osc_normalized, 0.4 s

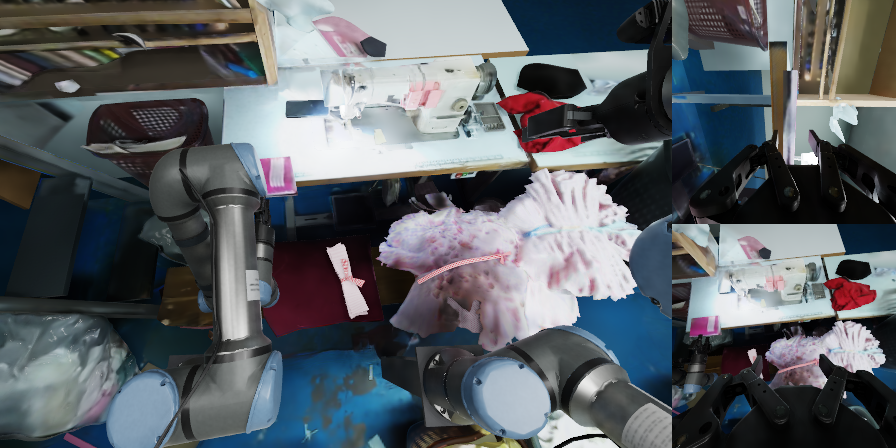R 370 -350 462, 46 1 -89, 0 -100 -1, 87. L 518 188 15, 100 2 -9, 9 1 100, 50. Camera 79 -1 810, 40 -3 -92, -3 -100 2

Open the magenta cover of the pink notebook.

[0.000, 0.000, 0.000, 0.000, 0.000, 0.000, -0.99, 0.004, -0.005, 0.031, 0.002, 0.224, 0.001, -0.14]
